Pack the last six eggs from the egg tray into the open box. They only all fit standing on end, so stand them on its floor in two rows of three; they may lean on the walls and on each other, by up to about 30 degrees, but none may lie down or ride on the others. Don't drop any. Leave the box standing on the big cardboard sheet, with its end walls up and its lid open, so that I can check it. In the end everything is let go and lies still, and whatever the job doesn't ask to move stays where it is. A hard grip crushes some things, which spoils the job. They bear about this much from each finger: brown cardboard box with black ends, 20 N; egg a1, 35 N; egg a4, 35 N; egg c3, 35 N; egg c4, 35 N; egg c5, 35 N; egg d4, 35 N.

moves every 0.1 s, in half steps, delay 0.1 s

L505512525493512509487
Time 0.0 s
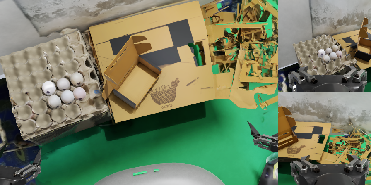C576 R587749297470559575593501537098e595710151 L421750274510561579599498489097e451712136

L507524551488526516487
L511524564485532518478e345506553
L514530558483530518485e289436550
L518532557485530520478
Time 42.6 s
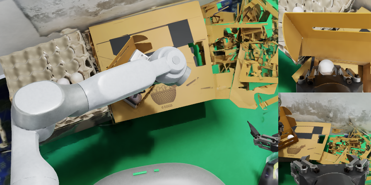C576 R587749297470559575593501537098e595710151 L487793326460592504544515588039e445690282

L496512499
L496514499
L498514500
L498510500500500500514
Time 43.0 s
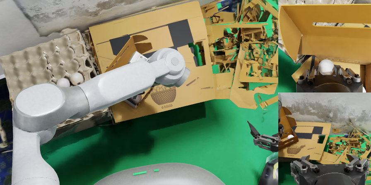C576 R587749297470559575593501537098e595710151 L486796326460592503544516589039e445692281

L500506500
L502504500
L500504498500500500493
L500504498500500500491
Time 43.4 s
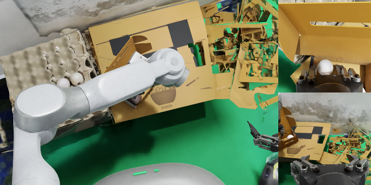C576 R587749297470559575593501537098e595710151 L486796326460592503544516589050e445692281

L500504498500500500494
hold
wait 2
L500488500
L500476500
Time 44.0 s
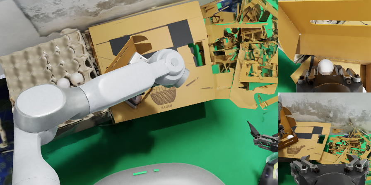C576 R587749297470559575593501537098e595710151 L487796326460592503544516588043e445691281

L500446502
L498426502
L499422504507508493509
L500430502512516486509
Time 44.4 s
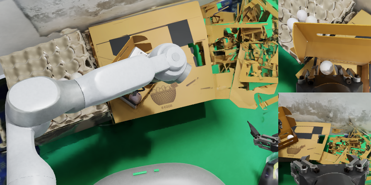C576 R587749297470559575593501537098e595710151 L487785326461592504544515588045e441684283

L497446475513520482506
L500456456515520482500e406494463
L499478435513522482500e410512453
L502496426511522481500
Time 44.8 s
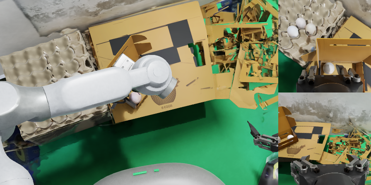C576 R587749297470559575593501537098e595710151 L485775321476595520558498582051e422679276

L490504426508520483500
L482506429508520485500
L461506444508520487500
L454506455506520487500
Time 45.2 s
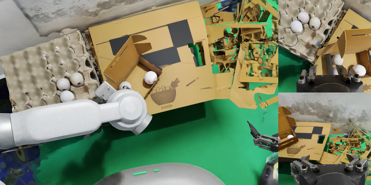C576 R587749297470559575593501537098e595710151 L481776310488595529566486573051e406681265

L441504476506518489500e413500399
L437502485506520489500e421496396
L438498497506518489500
L437498505503516490500
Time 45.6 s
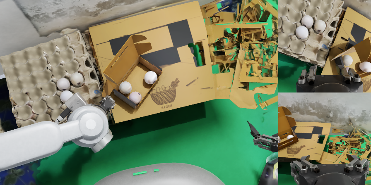C576 R587749297470559575593501537098e595710151 L469777306501594534575477562051e389679246

L436500509503516492500
L431500515503516494500
L429500516501516494500
L427502516499516496500e478484440
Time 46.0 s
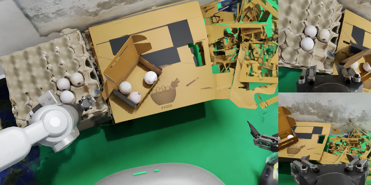C576 R587749297470559575593501537098e595710151 L457777308513593535581470550051e380673231

L431506515499514496500e484492451
L444506514501510496500
L452504512500508498500
L473502506
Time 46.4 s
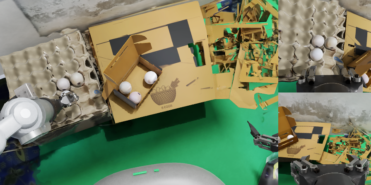C576 R587749297470559575593501537098e595710151 L446779310519593532585468541051e377671222

L477502507498504500500
L481502505498506498500
L474500511
L479500507500502500500
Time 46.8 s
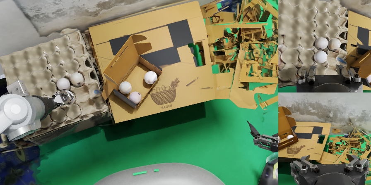C576 R587749297470559575593501537098e595710151 L441780311522593530586467539051e377670221

L485500506500504498500
L483500506
L481502503500502500500
L485502504
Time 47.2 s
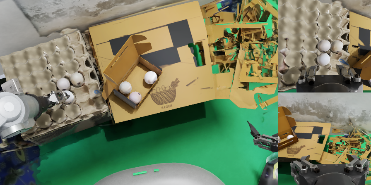C576 R587749297470559575593501537098e595710151 L439780312523593530587466537051e377669220

L487500504500502500500
L492498503
L494498503
hold
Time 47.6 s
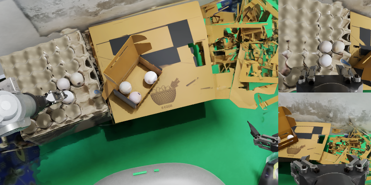C576 R587749297470559575593501537098e595710151 L437780312524593529587466535051e377669220

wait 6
L505524507503500496500
L511544512505500493500
L509552505501498492500
L504530503
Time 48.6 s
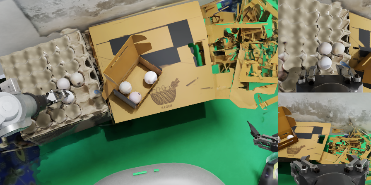C576 R587749297470559575593501537098e595710151 L438785315527591532586462534051e377671221

L503522506
L509524507
L509526505
L505520505
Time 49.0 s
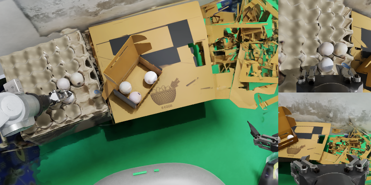C576 R587749297470559575593501537098e595710151 L439790316528591532585461535051e378673224

L505516505
L506512501
L504512499
L504512501
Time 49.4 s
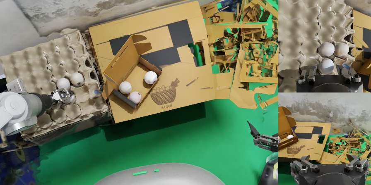C576 R587749297470559575593501537098e595710151 L440792317528591532585461535051e379675226

L506514503
L506512503
L504508501500500500494
L504506499500500500494
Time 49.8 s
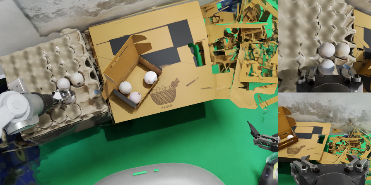C576 R587749297470559575593501537098e595710151 L440794318528591532585461535051e380676227

L504506499500500500488
L504504499500500500488
L502504498500500500488
L503502496500500500488
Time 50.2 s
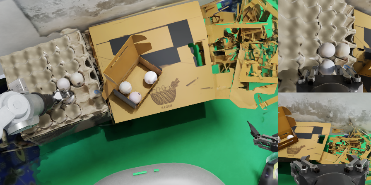C576 R587749297470559575593501537098e595710151 L440794318528591532585461535042e380676227

L503502496500500500494
L502502498500500500494
L502502498500500500494
L502502498500500500504
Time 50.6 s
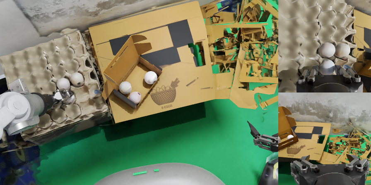C576 R587749297470559575593501537098e595710151 L440794318528590532585461535042e379675227

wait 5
L502486498
L502472498
L504448499
L501432504
L503424506502496500500
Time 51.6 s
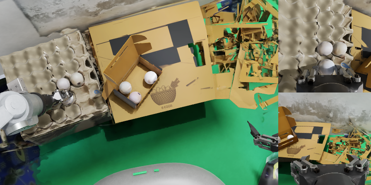C576 R587749297470559575593501537098e595710151 L440789317528591531585462535042e379674225

L503424505500490502500
L527440492499490504500
L549458481501490504500
L567476467500490502500e502516500
